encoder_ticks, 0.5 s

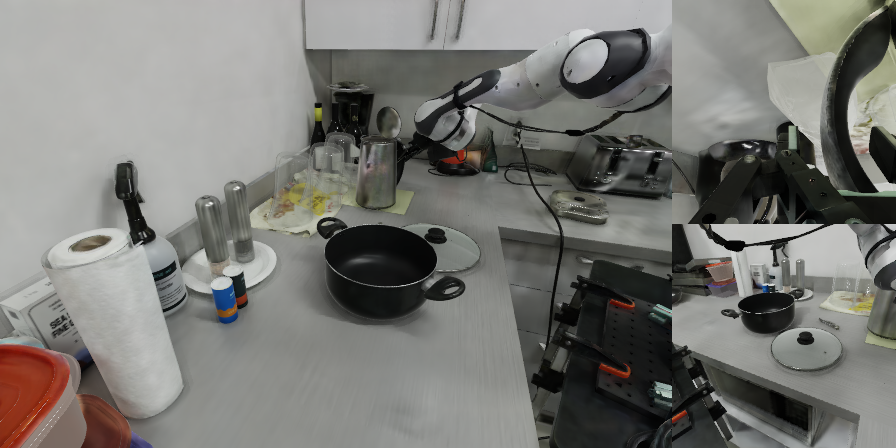R joints -35 66 14 -62 18 168 -38, 817 -404 132, 68 -11 -73, 20 98 5, 54. Camera 254 646 492, 56 -68 -48, -77 -64 1
1644,2802,2209,1339,2256,3959,1615,54

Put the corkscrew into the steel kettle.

1625,2576,2200,1046,2301,3968,1693,54
